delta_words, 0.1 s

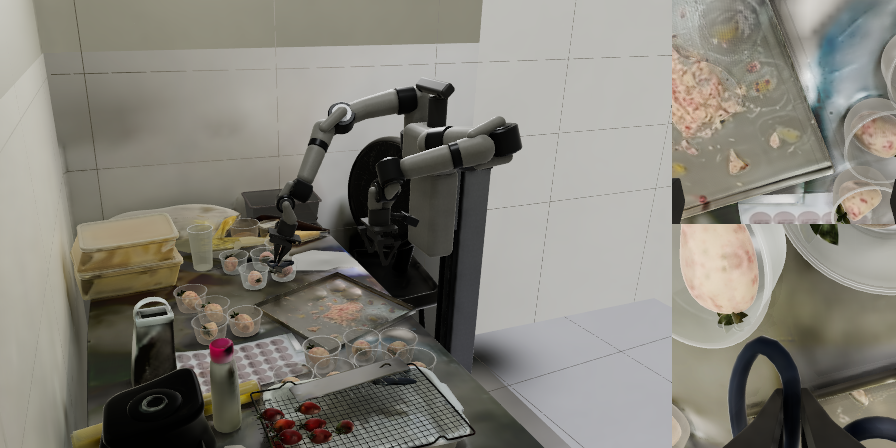R -187 755 1732, -30 95 -12, 93 32 16, 7. L 112 625 1471, -1 100 0, 35 0 -94, 89. Camera 858, 0 34 94, 100 0 0

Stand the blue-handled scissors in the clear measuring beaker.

R right 6 down 2 near 6 tipnear 3 cw 5 tipright 3 close 7 L right 0 tipaway 0
